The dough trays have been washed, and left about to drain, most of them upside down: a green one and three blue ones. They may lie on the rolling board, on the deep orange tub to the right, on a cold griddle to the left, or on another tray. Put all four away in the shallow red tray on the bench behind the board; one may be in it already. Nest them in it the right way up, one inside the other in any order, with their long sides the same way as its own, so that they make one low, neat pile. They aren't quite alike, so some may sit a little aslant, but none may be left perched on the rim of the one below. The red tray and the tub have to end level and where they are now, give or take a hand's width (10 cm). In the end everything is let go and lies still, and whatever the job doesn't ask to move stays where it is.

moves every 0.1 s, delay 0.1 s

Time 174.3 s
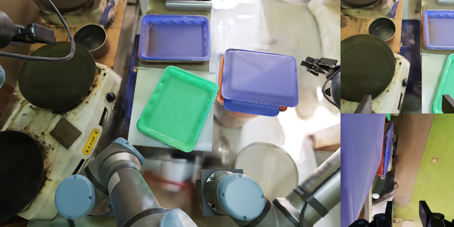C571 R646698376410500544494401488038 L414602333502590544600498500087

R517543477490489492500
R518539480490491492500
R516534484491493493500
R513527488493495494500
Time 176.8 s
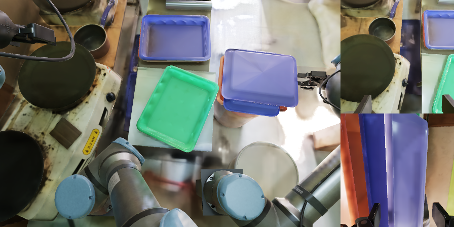C571 R645721368405519526482402504070 L414602333502590544600498500087

R496498503
R497497503
R497497503
R497497502
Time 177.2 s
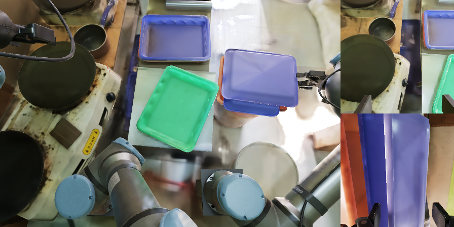C571 R644721368405519526482402504070 L414602333502590544600498500087

R497498502
R498498503
R498498503
R498498503
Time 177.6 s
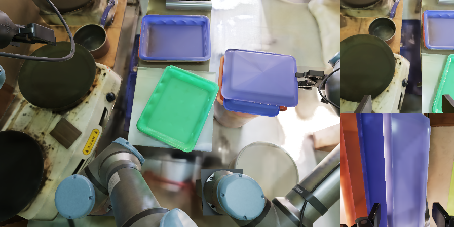C571 R643721369405519526482402504070 L414602333502590544600498500087

R497498502
R497497502
R497497502
R498497503
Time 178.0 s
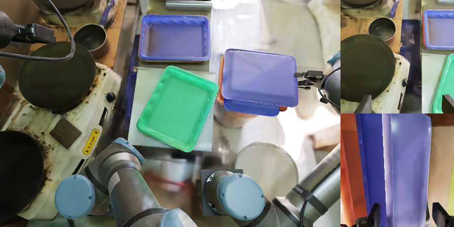C571 R642721369405519526482402504070 L414602333502590544600498500087

R498498503
R499497502
R500497502
R500497502
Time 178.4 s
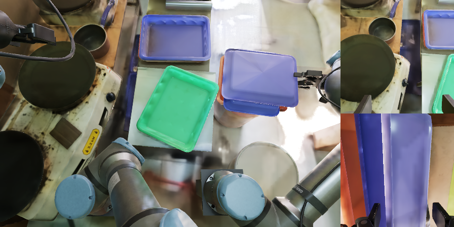C571 R641721369405519526482402504070 L414602333502590544600498500087

R500498502
R500498501
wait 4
R499494500
R499488500500500501500
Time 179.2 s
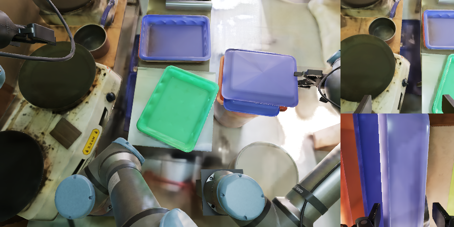C571 R641720369405519526481402504070 L414602333502590544600498500087

R499484500500500502500
R499484500501500503500
R499483501
R499483501501500502500
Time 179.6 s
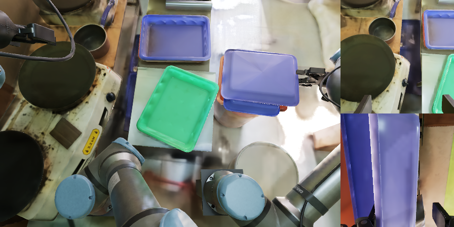C571 R641715369405516527484401503070 L414602333502590544600498500087

R500483501500500502500
R499484500500500503500
R499484500
R499483500501500502500
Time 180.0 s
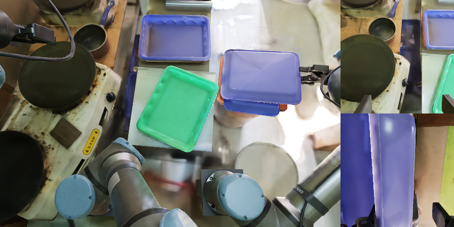C571 R640709369405513527487401503070 L414602333502590544600498500087

R499483501501500503500
R498484501501500503500
R497486501500500503500
R496486500500500503500
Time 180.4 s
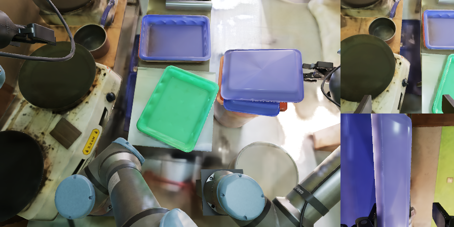C571 R640703370404510527490401502070 L414602333502590544600498500087

R496485501
R497485501501500502500
R496484501501500503500
R497484501501500504500
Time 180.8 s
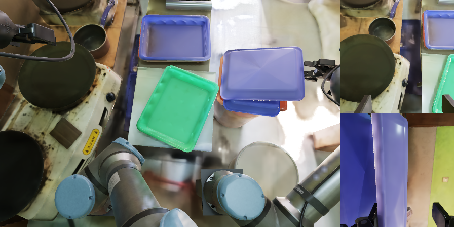C571 R639698370404507527493400502070 L414602333502590544600498500087

R496485501500500503500
R497487501500500502500
R495487500500500503500
R495486501501501503500
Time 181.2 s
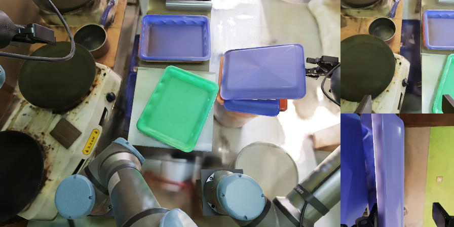C571 R637692370404503527497400502070 L414602333502590544600498500087

R494485501501501503500
R494485501500500503500
R494486501
R494486501501500502500
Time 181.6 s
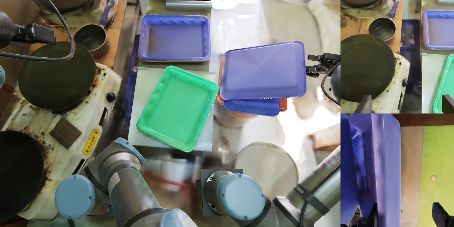C571 R635686370404499527501400501070 L414602333502590544600498500087

R493486500501500503500
R493485501501500503500
R494485502500500503500
R494487501500500503500
